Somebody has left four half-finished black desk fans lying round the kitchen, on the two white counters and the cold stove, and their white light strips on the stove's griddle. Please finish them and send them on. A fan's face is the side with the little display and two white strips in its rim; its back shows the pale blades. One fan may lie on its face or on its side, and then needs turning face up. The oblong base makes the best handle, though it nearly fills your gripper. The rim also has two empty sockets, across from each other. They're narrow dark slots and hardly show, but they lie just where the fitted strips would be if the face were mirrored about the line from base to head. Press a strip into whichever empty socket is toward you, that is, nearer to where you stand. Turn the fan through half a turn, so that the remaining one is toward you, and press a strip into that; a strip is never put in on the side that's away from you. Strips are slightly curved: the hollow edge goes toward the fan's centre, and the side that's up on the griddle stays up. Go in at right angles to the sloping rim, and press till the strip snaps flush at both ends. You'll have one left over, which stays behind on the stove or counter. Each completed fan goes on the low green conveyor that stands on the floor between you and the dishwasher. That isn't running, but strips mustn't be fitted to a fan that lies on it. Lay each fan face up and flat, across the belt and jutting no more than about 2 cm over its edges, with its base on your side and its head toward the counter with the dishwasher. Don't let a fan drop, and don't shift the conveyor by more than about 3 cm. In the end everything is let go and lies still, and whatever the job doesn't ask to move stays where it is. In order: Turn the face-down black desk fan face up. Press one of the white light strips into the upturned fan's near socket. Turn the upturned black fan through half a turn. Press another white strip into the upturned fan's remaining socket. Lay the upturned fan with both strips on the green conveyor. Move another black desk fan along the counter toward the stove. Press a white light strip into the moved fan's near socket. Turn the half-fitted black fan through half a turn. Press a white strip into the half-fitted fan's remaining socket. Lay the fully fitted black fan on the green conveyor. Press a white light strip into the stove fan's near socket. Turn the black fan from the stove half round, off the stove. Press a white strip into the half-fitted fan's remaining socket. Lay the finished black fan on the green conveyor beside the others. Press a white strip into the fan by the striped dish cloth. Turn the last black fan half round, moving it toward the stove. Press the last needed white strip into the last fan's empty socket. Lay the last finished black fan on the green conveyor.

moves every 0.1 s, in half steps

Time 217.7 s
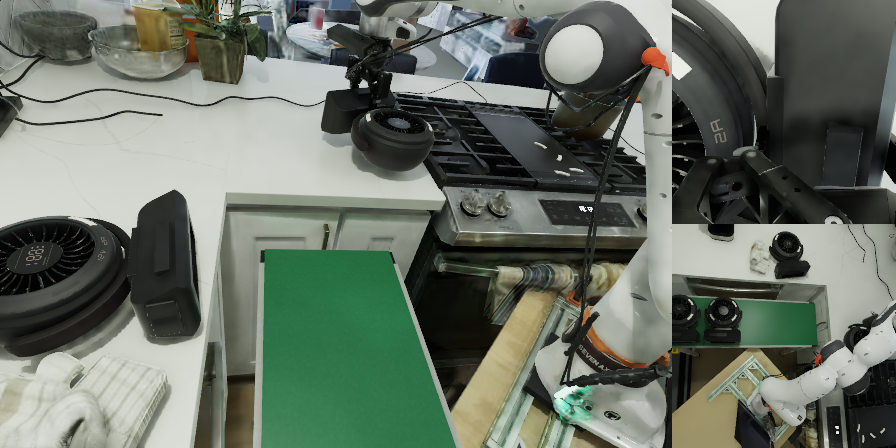C539 R532594482500600499445501583077e598516382

R492528515502520499490
R494500510503512501490
R496484505501510502490
R494478501501508502490
R494480501501508502490
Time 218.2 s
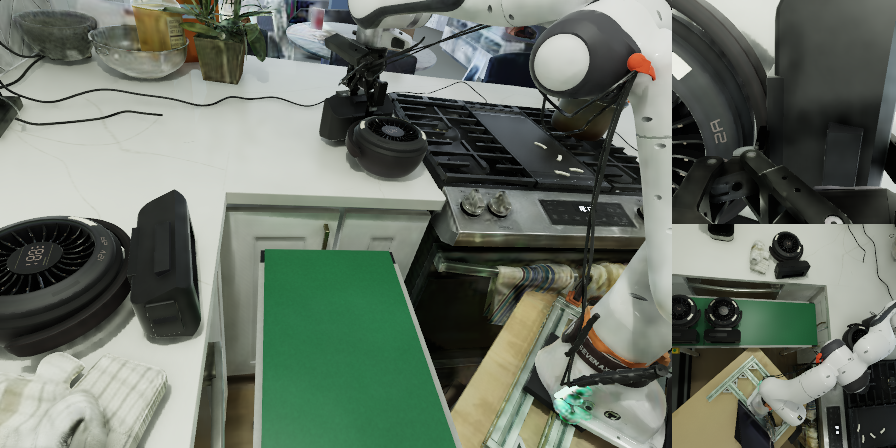C539 R532598483500600499449501586077e597519383

R495482498501506502490
R496484497
R498490496
R502494495
R503496492
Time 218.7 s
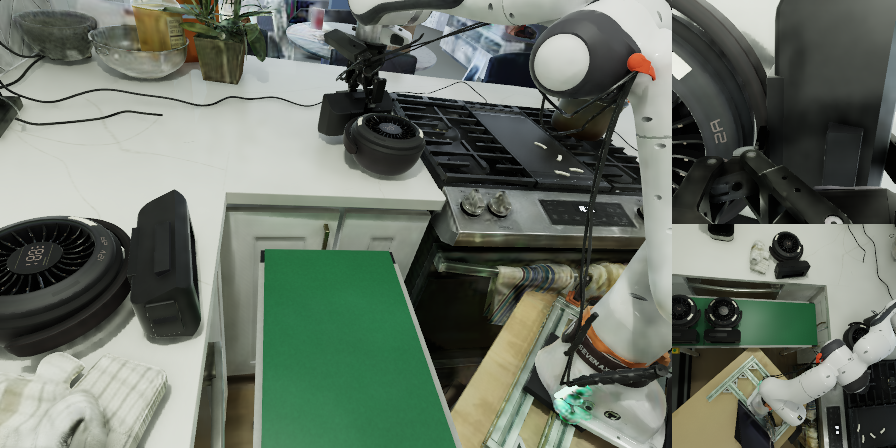C539 R531596484500600501451499587077e597519383

R503498492
R503498492
R502498495
R503500496
hold
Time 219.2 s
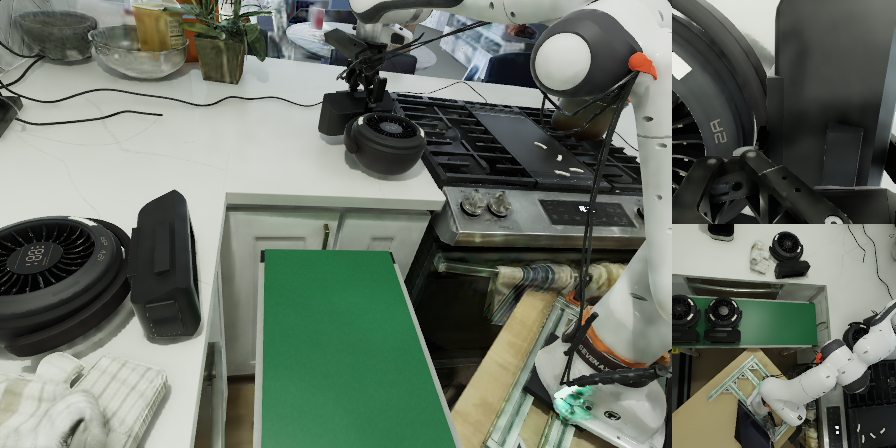C539 R531596483500600500451500587077e597518383

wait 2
R501508497
R502516495
R500522496
R499524498
R498524501
R496522505
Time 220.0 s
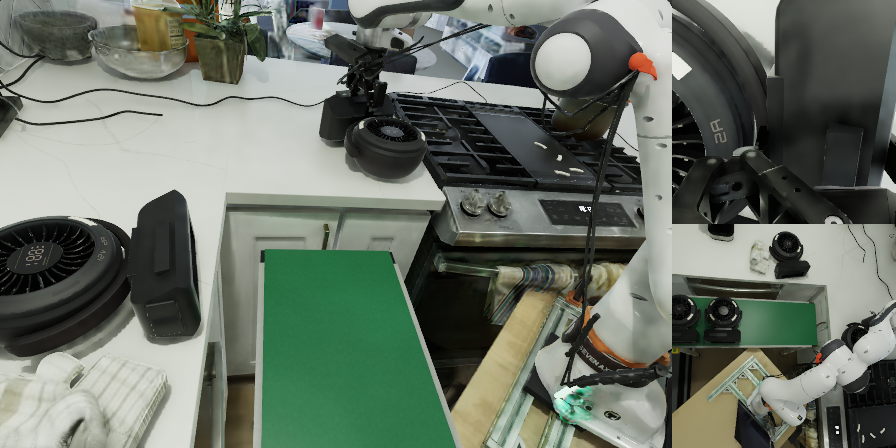C539 R532598482501600498451502587077e597518383

R494522505
R493522508
R493518508
R493514508
R493512508
R493512508
R493512508
R493512508
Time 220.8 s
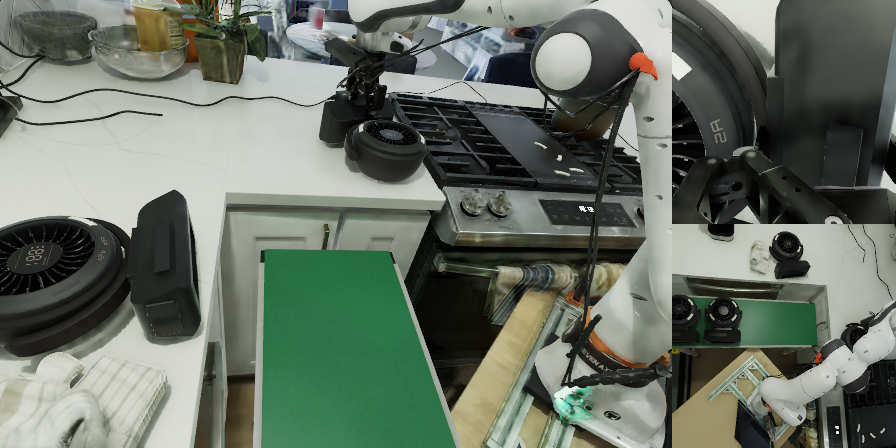C539 R532600482501600498452502587077e597518383

R493512508
R491510509
R493510508
R495510507
R495510507
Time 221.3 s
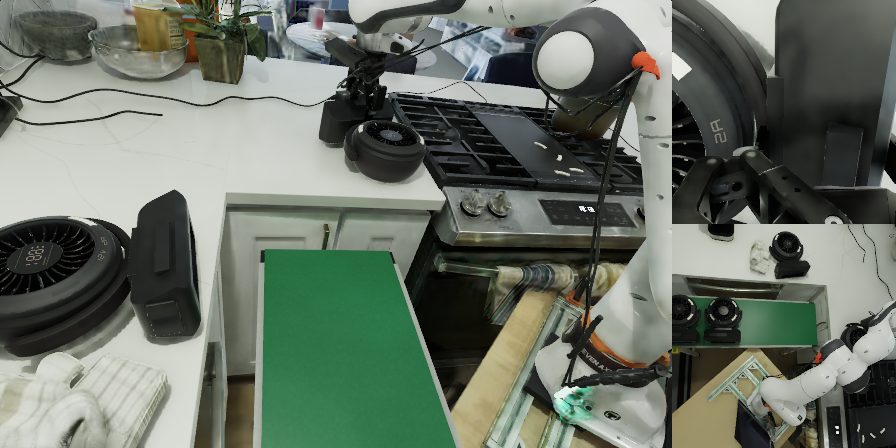C539 R532600482500600499452501587077e597518382

R496508505502498499514
R498504501502498499511
R500502500502498499511
R505498493502498499506
R507488496
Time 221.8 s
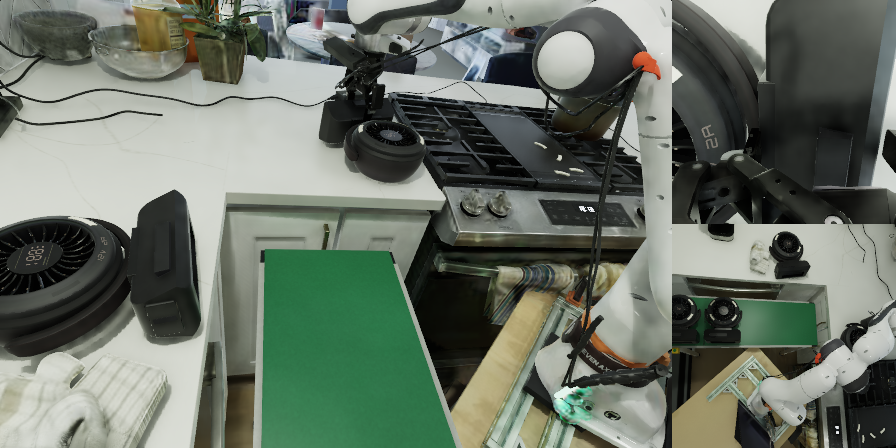C539 R530600483499600501451499587088e597518382

R505480502
R507442501
R508410503
R529376499495504496460
R554358495495510494460
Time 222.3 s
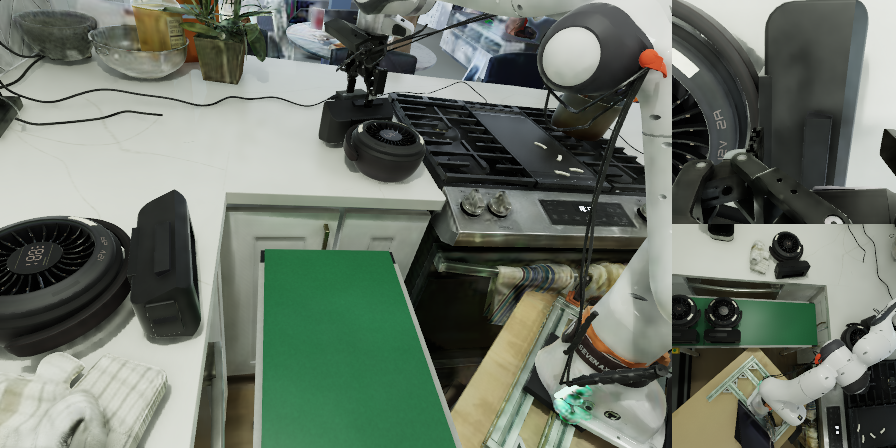C539 R530588483497600502451497587080e599515381

R611394488495518494460
R655434482494524492460
R690476472494528492468
R708500459492530493478
R710508454493530495488
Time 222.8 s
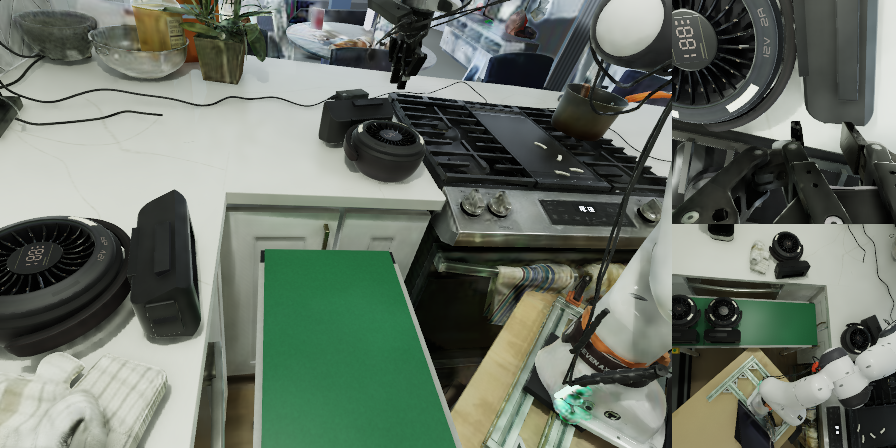C539 R556576484499600502464498593033e610505374

R708508445494528496500
R703506446496528497500
R701504445496528497500
R700502447496528497500
R697500451497528499500
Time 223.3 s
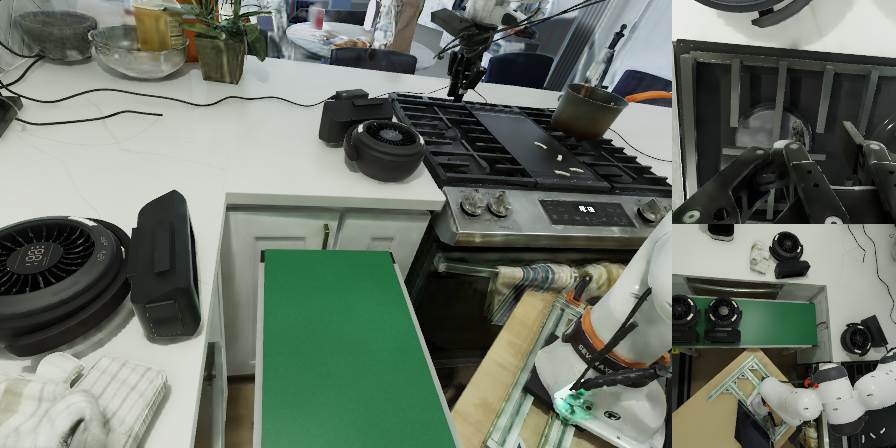C539 R592576478499600500480500598032e627494364

R697500455499528498500
R696498458499528498500
R693506460499528498500
R689512462500530496500
R686528464500530496500
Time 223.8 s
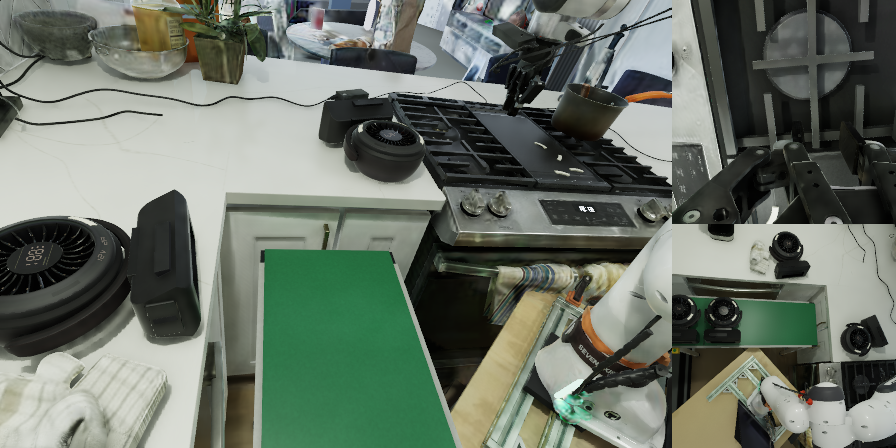C539 R627578472498600500496500600032e642490355

R684542464500528496500
R681558468498528496500
R680568471498528496500
R681574473498526496500
R682574474497524495500
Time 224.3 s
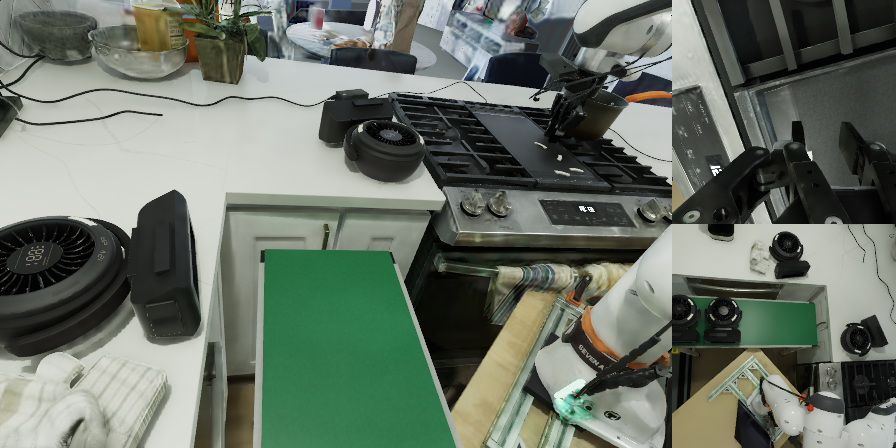C539 R659590467498600501515499599032e648490352

R651578479497520495500
R617580487497514495500
R571570498495508496500
R542560503495504494500
R527544509495502494500
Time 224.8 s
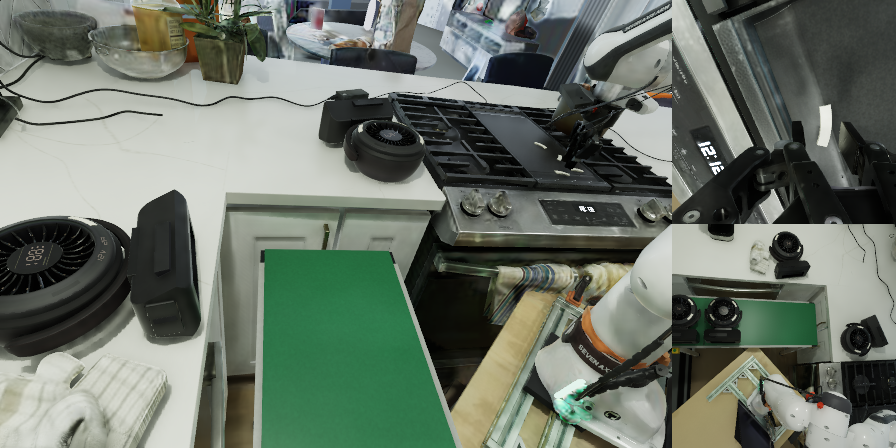C539 R674604464498600501523499597032e647491356

R522532509497500495500
R522524507
R521518505
R521514505
R521510505
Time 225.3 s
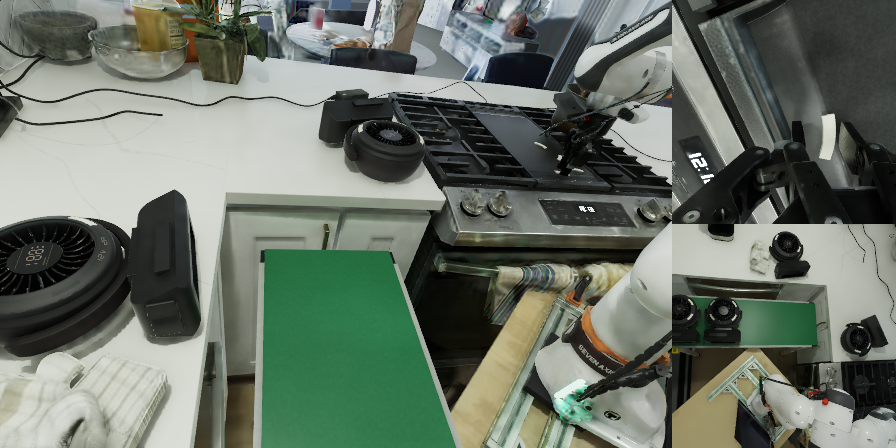C539 R674609464499600501523499597032e645491359

R522508504
R522506504
R522502504
R522500504
R522498504
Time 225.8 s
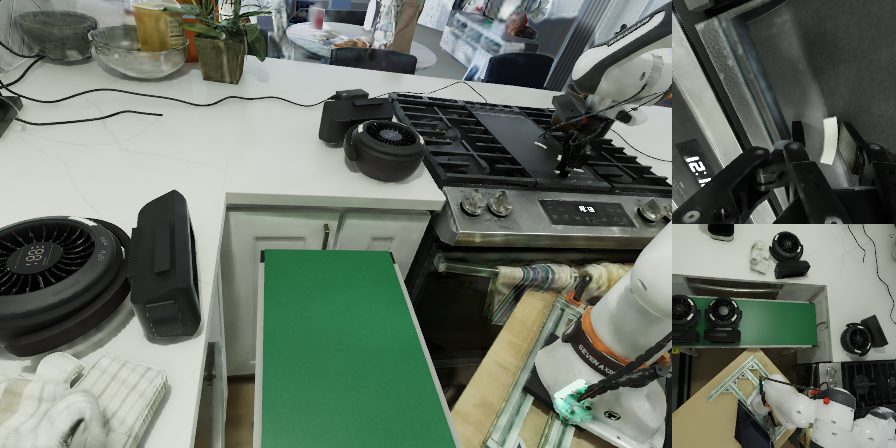C539 R674610464499600501523499597032e644492360

R522498504
R521496505
R517494507
R510494506
R504496503
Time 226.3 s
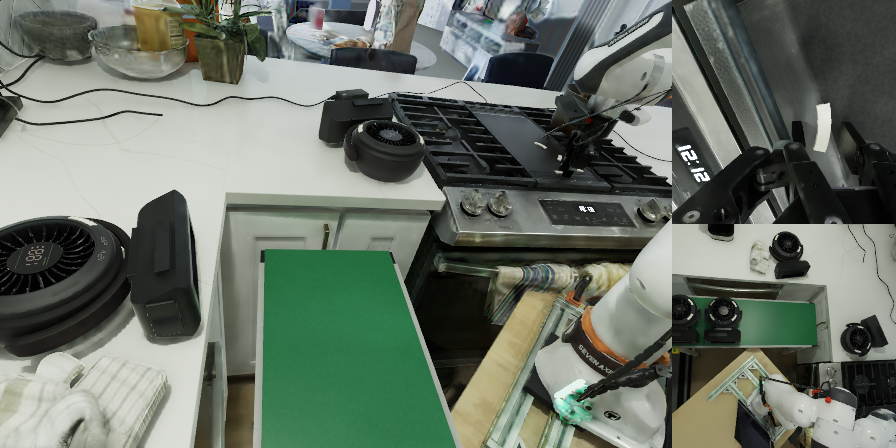C539 R677610465500600501523499597032e644492361

hold
R497498495
R495498496
R496498497
R496498497
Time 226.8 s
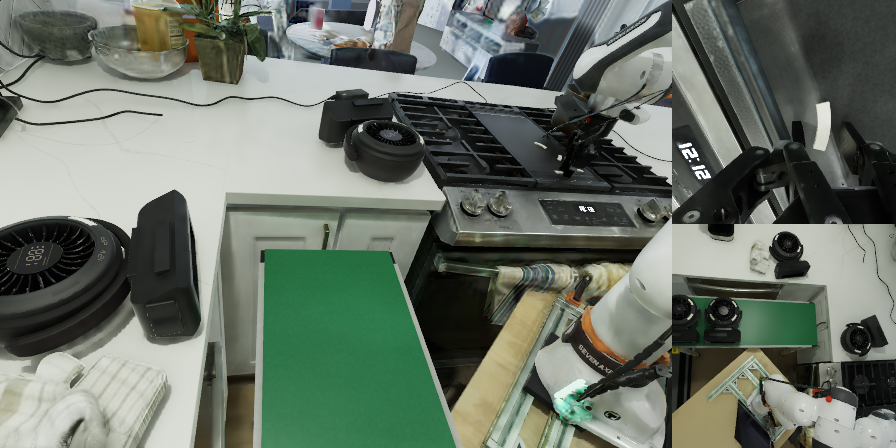C539 R677610465500600500523500597032e643492362

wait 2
R496500502
R493500504
R495500503
R495500503
R495506503500500500492
R495510503500500500492
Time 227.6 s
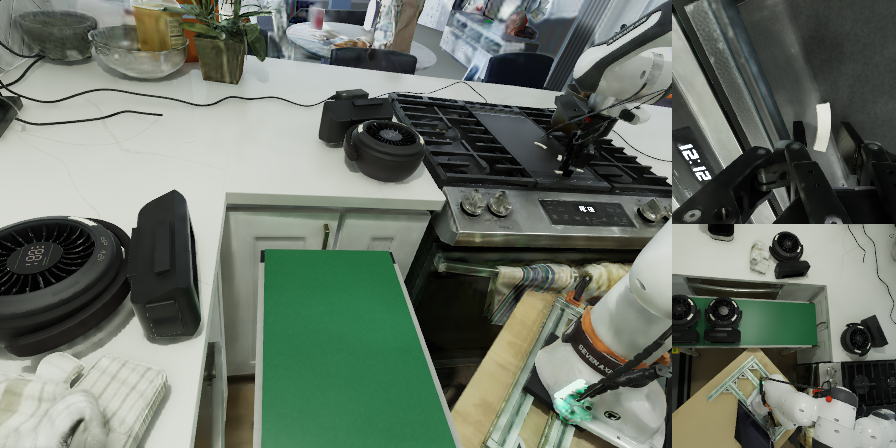C539 R677610465500600500523500597028e643492362

R495514503500500500487
R497516504500500500493
R497512504499500498491
R499508503
R499506503499500498495
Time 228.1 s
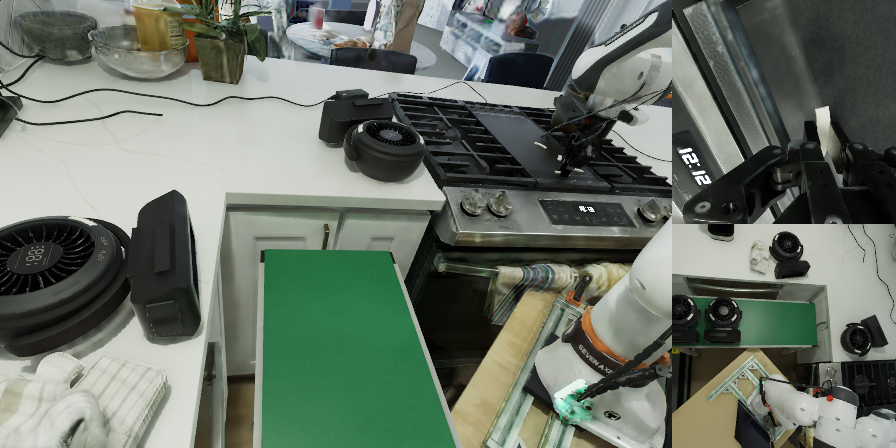C539 R676611465499600500523501597014e643492363

R499506503
R499506503499500498495
R499506503
R499506503499500498494
R499506503499500498495
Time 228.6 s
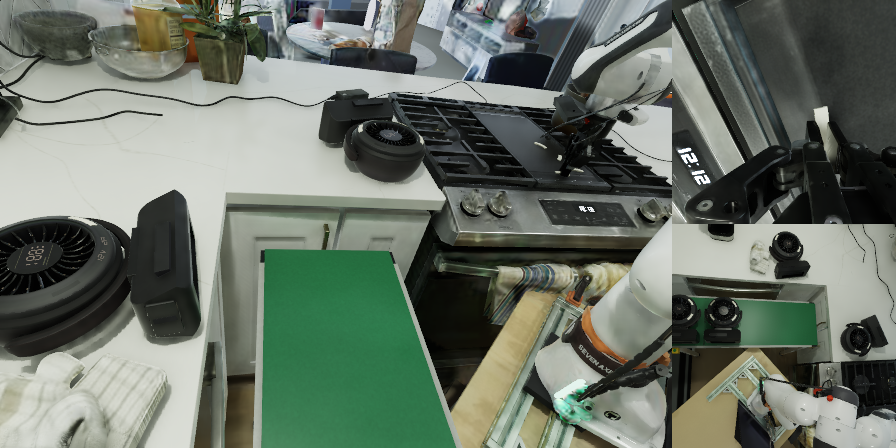C539 R677611465500600500523501597011e643493363

R498506501500500500489
R498504501500500500489
R498506501500500500489
R498504501
R498504501
R500504500
R499504498
R499504498
R499504498
R499504498
R499484498
R499464498
R477424494504482498490
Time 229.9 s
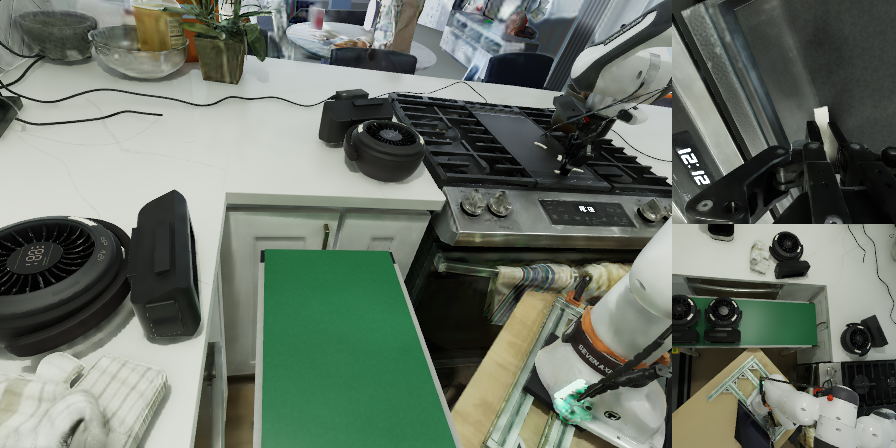C539 R676610466500600499523501597011e643492362

R456386489505464497490
R417360475511436495490
R387346463513416495490
R365360450515404495490
R353384440517398494490
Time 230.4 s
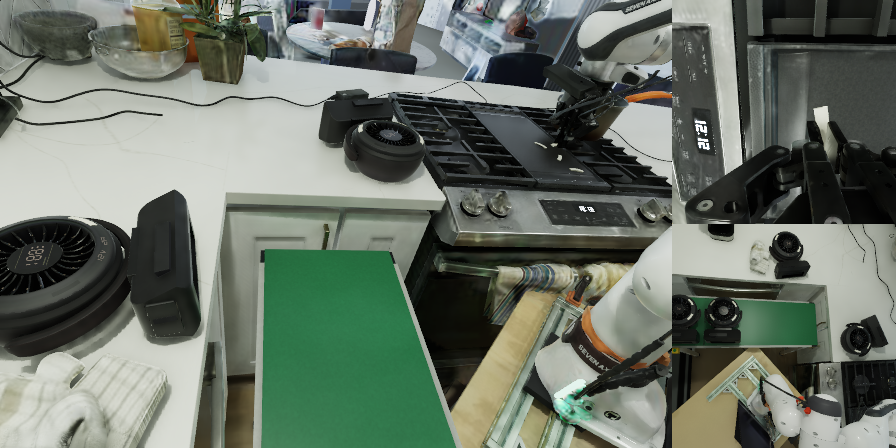C539 R659589464505600503479498598011e651490347

R344424432515394490490
R338454428513392486490
R333478428511392483490
R331490429511392481490
R332492435511394478490
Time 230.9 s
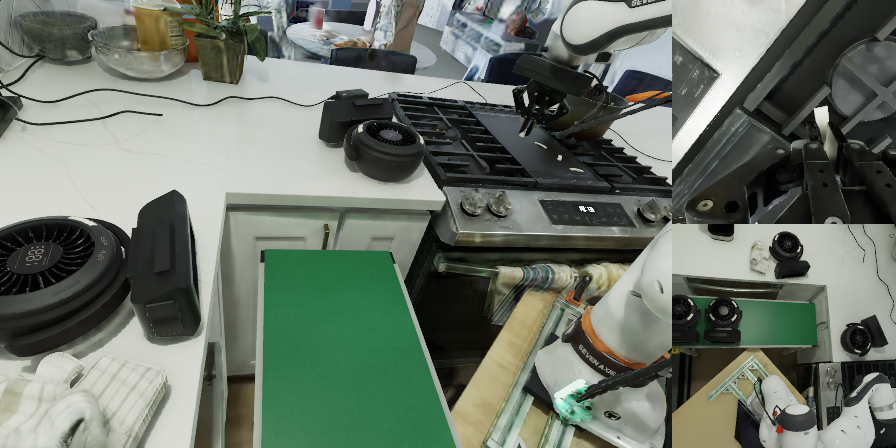C539 R626582453509599512422499563011e658491334

R333492441513394478490
R334492448512394476490
R333492450511394474490
R333490455511394472490
R332490460510394470490
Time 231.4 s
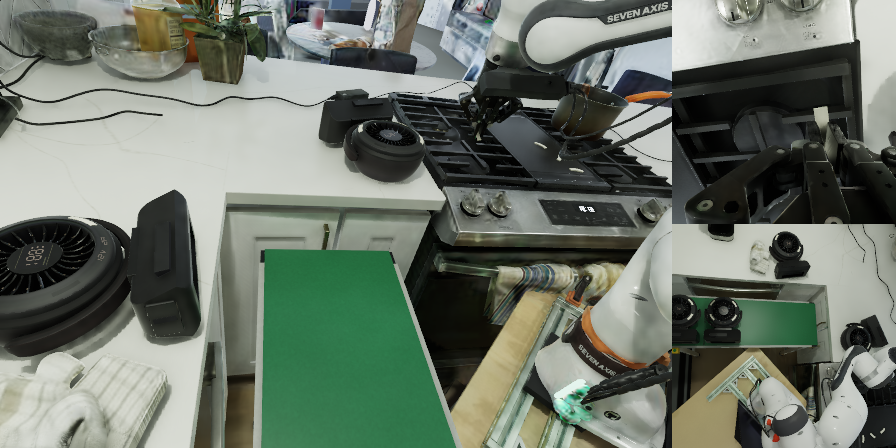C539 R592582441513597521401513501011e656490335

R330492466508396467490
R328490471507398465490
R324488477505398461490
R322486481506400459490
R323486483504402455490
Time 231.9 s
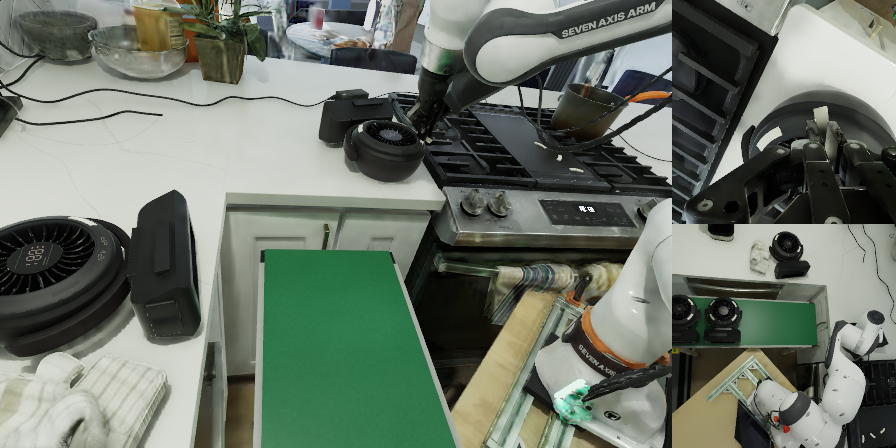C539 R559583430516594531426532441011e644489342

R325484482503404453490
R374504504504430464490
R424522527505454475490
R475528544506476486490
R500522547507488492490
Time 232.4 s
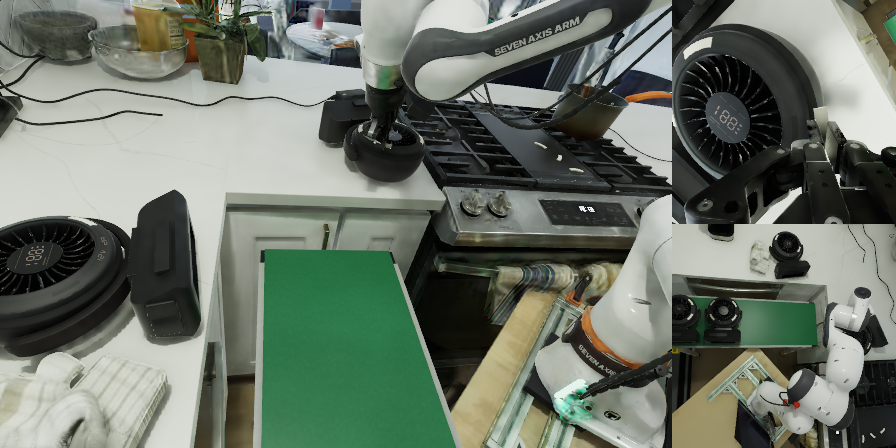C539 R540589427521591536459541419011e627491348

R503502541509494500490
R499486534508496503490
R498478526509496504490
R497476524507496505490
R496476522507496505490
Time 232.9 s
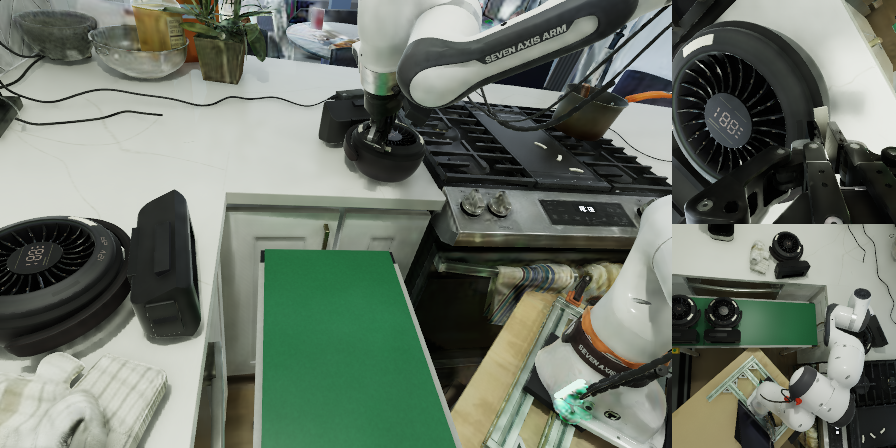C539 R540591429522591536460542418011e625491349

R496478522507496505490
R498480519506496504490
R501484511505498502490
R504490503
R504494498
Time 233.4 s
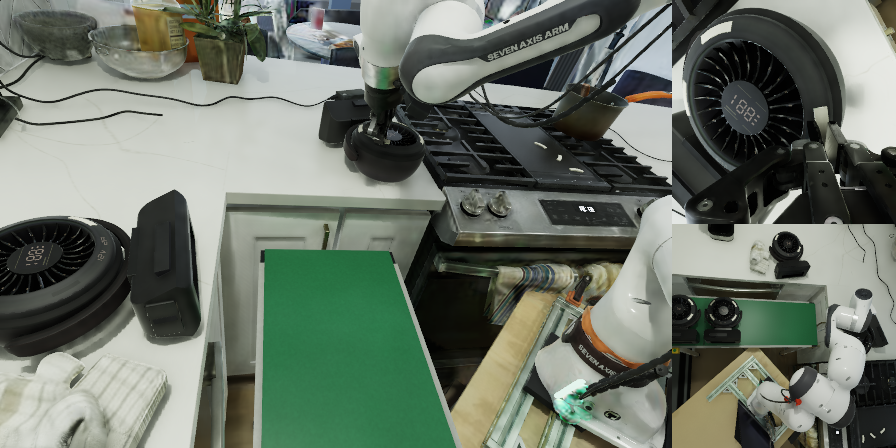C539 R540589432520590539461544419011e625491349

R503498496
R504502495
R504504495
R504506495
R503504496
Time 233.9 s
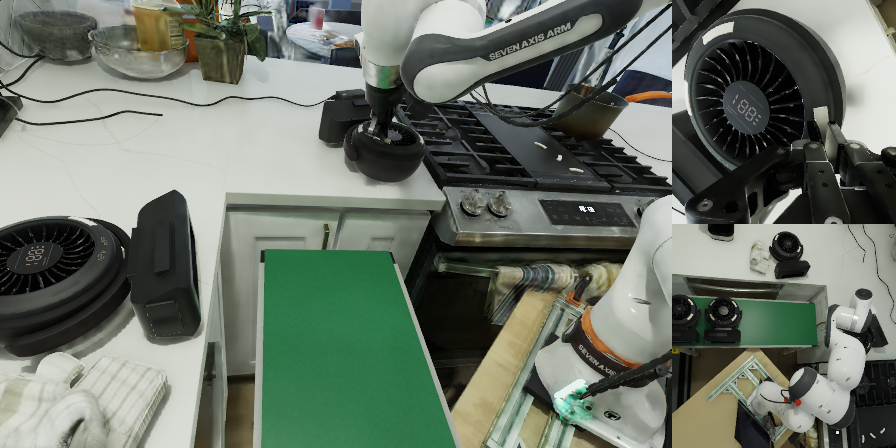C539 R540588432520590539461544419011e626491349

R503502496
hold
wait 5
R496504502
R495506503
R494508505501502502490
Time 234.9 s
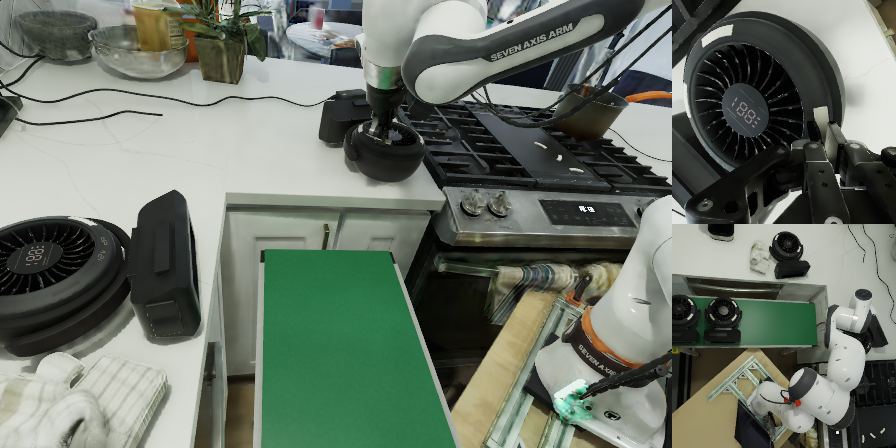C539 R540589432520590539461544419011e626491349

R493510508
R496512509
R497514511
R497512511
R497510511
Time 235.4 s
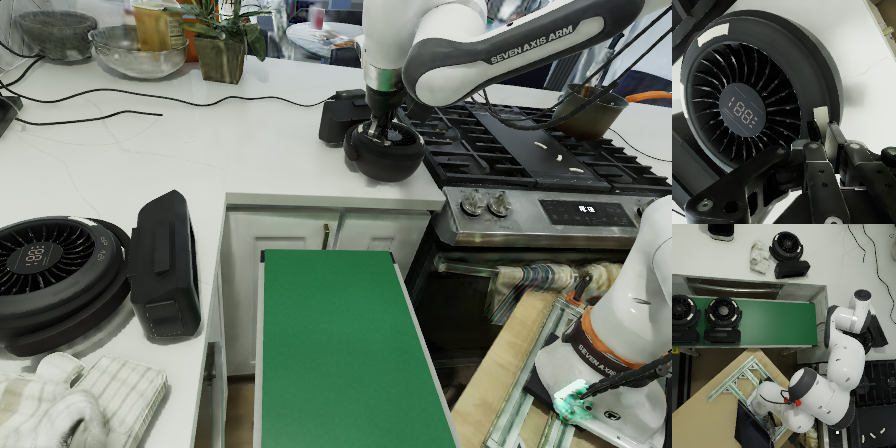C539 R540589432519590540461544419011e626491349

R497508511
R497508511
R497508511
R497508511
R496506509
R496502506
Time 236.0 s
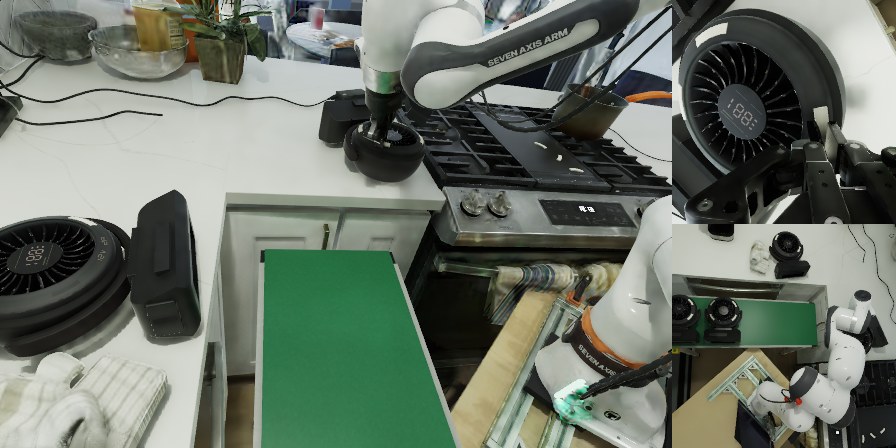C539 R540591433520590539460544419011e625491349

R496498505
R497496504
R498496501
hold
hold
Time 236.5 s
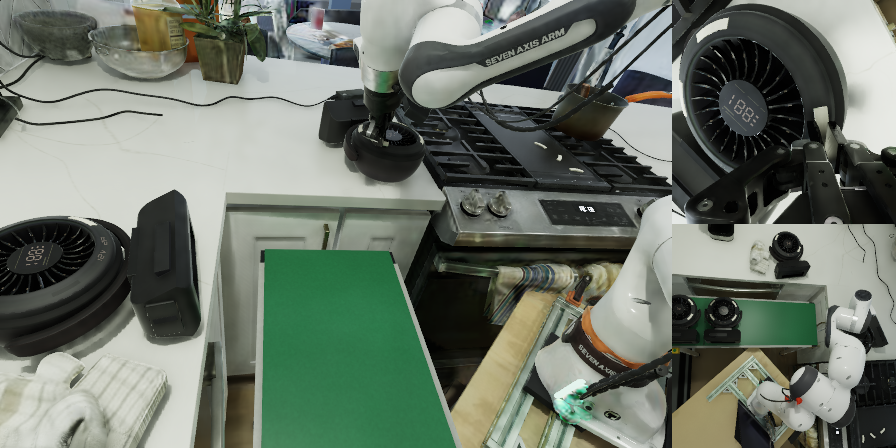C539 R539591433519590540460544420011e625491349

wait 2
R504504500
R506508504
R507512505
R507514505
R505516506
R505518506
R505518506
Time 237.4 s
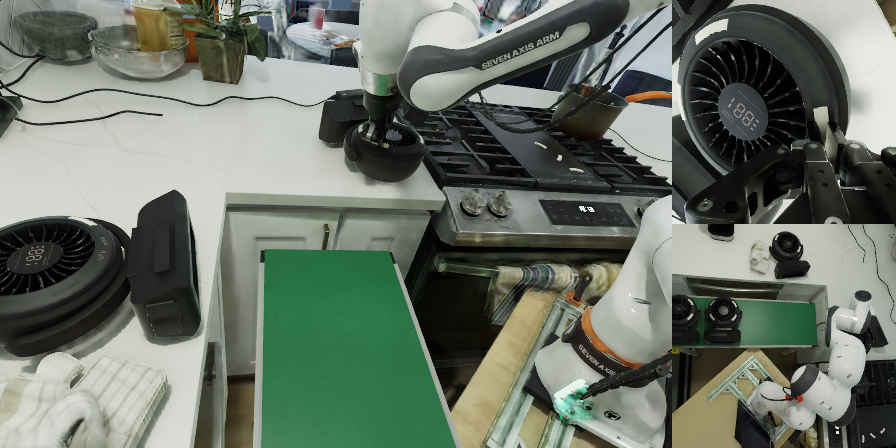C539 R540592434520590539460544420011e624491350

R505518506
R505516506
R505516506
R505516506
R505514504
R505512504
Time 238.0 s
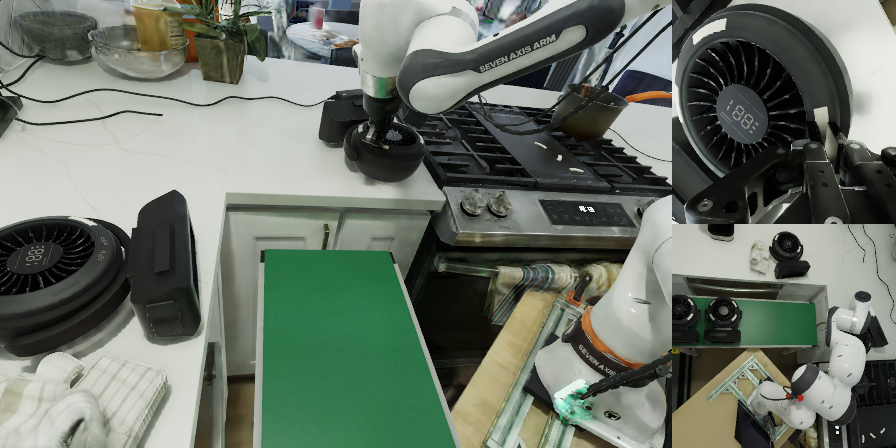C539 R540594435520590539460544420011e623492350

R504508503
R504508503
R504508503
R504508503
R504514503
R504514503
R504514503
R504514503
R504514503
R504514503
R504514503
R504514503
R504514503
R505520504
R505526506
R505530506
R500500500
hold
R502498499
R501498497
R502496495
R502496495
R503494492
R503494492
R503494492
R503494492
R503494492
R503494492
R503494492
R503494492
R503494492
R503494492
R503494492500500500514
R503492492500500500508
R503492492500500500508
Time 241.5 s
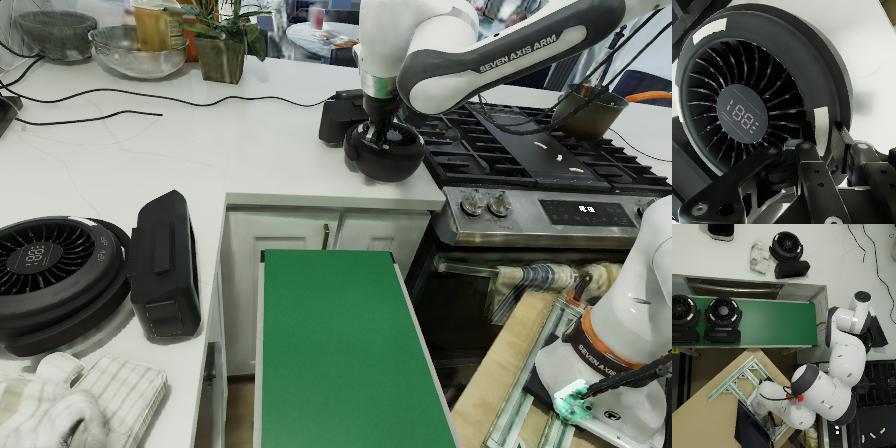C539 R540594435520590539460544420019e623492350

R503490492
R497470481
R493450472
R488426506485476497540
R484412539470456493540
R490428541469458491540
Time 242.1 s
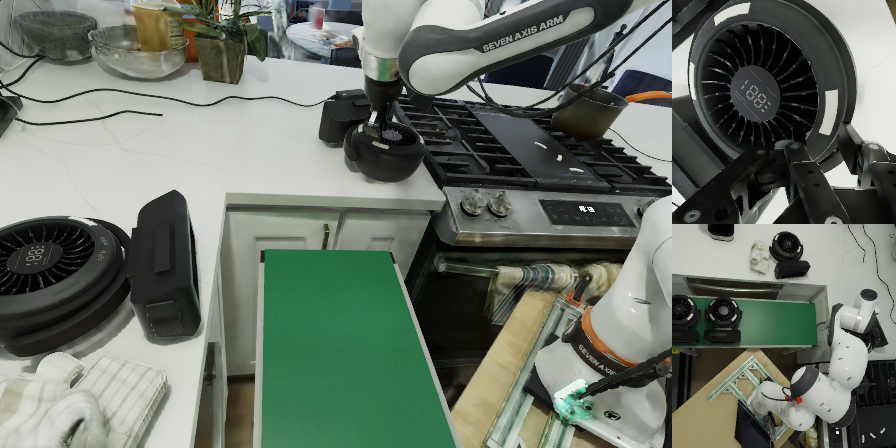C539 R539586437517591537470540414036e624491350

R489452580462448492540
R486480570470456493540
R475500596465446493538
R474506581470454495529
R465504603465442498519
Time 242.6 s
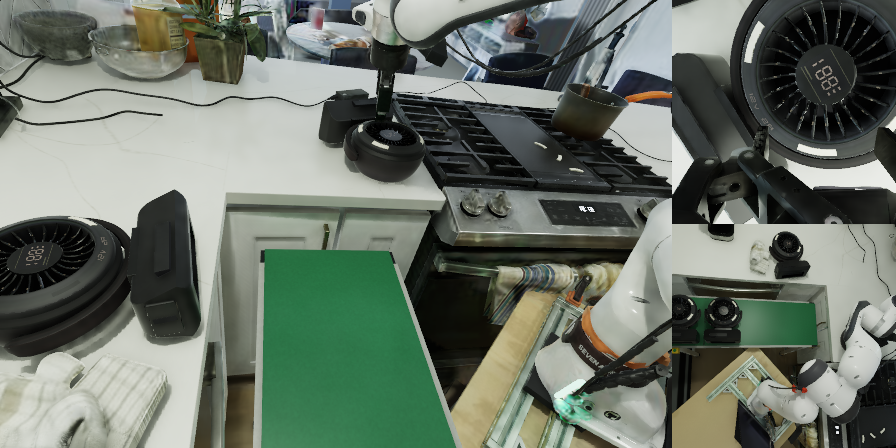C539 R539581453511596524497525403084e619494357

R468502582472452498509
R462496605466440499500
R465496581473450500500
R458494607467438506500
R454494618466432508500
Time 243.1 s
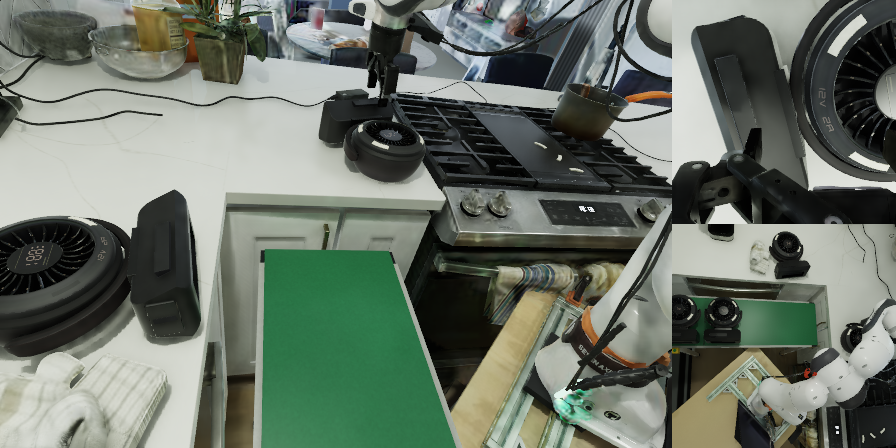C539 R538581470505599510527508404089e609502369

R453494602469438509500
R458516571479456508500
R456538533488474506500
R456532502491484505500
R460514487493488504500
